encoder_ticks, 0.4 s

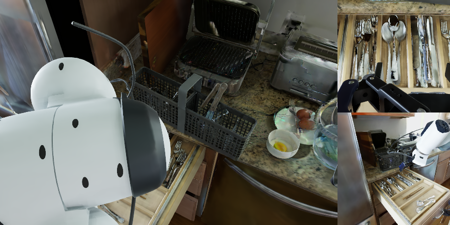R joints 23 0 3 -148 -88 157 -60, 465 204 81, 61 -13 -78, -22 -98 0, 87. Camera -51 -112 866, 63 17 -75, 27 -96 0
2311,2047,2084,369,1045,3831,1363,87

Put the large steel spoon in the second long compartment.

done
